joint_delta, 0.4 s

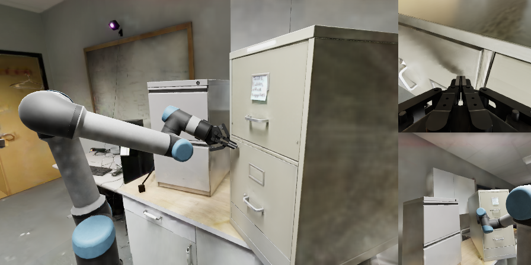R joints -209 -98 122 -171 -126 -86, 449 -264 414, 31 -84 -44, 41 -30 86, 1. Camera -263 -572 650, 82 53 -23, 54 -84 -4

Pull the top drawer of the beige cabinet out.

R358358463711709415521
